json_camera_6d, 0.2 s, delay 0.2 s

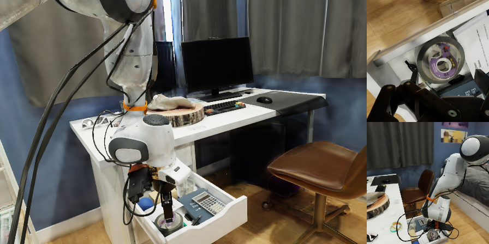R -52 297 792, 5 88 46, -15 -45 88, 88. Camera 342, -8 -96 -28
{"arm": {"position": [-0.052, 0.297, 0.792], "rotation": [-0.987, 0.115, -0.108, -0.149, -0.453, 0.879], "gripper": 0.088}}

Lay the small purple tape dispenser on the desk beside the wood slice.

{"arm": {"position": [-0.051, 0.298, 0.793], "rotation": [-0.988, 0.114, -0.107, -0.148, -0.456, 0.878], "gripper": 0.088}}
